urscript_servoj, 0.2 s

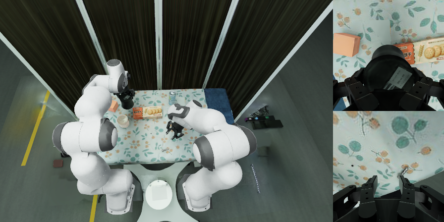R joints 33 -3 -20 -155 43 133 -20, 317 -85 101, -27 46 -84, -74 -66 -12, 40. L joints 2 7 -5 -120 0 125 -41, 556 221 220, -3 -1 -100, -11 -99 1, 80. Camera -106 -23 1238, 47 -3 -88, -3 -100 2
servoj([0.5818, -0.0490, -0.3550, -2.7074, 0.7444, 2.3174, -0.3546]) # right
rq_move(135) # right
servoj([0.0338, 0.1188, -0.0881, -2.0918, -0.0022, 2.1785, -0.7212]) # left
rq_move(14) # left

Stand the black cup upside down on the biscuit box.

servoj([0.5555, -0.1091, -0.3814, -2.7655, 0.8041, 2.2711, -0.3132]) # right
rq_move(134) # right
servoj([-0.0075, 0.1149, -0.1148, -2.1197, 0.0148, 2.2285, -0.8165]) # left
rq_move(135) # left
